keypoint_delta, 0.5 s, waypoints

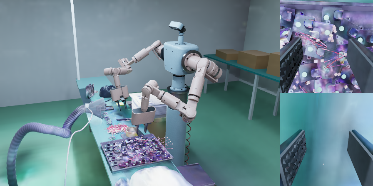R -143 834 1908, 18 98 -8, -88 13 -46, 46. L 9 789 1428, -9 96 26, 94 0 34, 48. Camera 891, 0 34 94, 100 0 0

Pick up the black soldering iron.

R518508430468507532525495484 L500500500495500499504500502
